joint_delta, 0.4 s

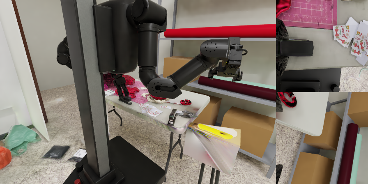R joints 3 -7 -48 -129 32 47 93, 374 -456 247, 76 28 -59, 35 -94 0, 92. L joints 45 18 -13 -137 -60 25 -73, 129 109 30, 4 -42 -91, -99 -11 1, 28. Camera -487 -668 468, 65 67 -36, 72 -70 0

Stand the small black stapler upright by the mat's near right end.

L498507495499502505502488
